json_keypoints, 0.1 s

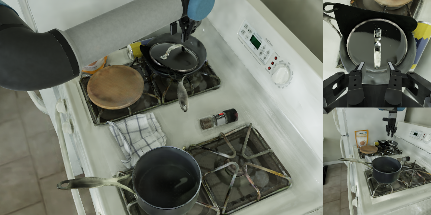R 756 387 165, 1 1 -100, -32 95 0, 40. Camera 385 -363 866, 23 56 -79, 92 -38 0
{"arm": {"points": [755.5, 386.7, 285.2, 766.0, 358.8, 165.1, 746.7, 415.9, 165.3]}}

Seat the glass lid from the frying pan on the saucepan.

{"arm": {"points": [755.7, 388.2, 278.5, 765.4, 360.0, 158.4, 745.8, 416.8, 158.5]}}
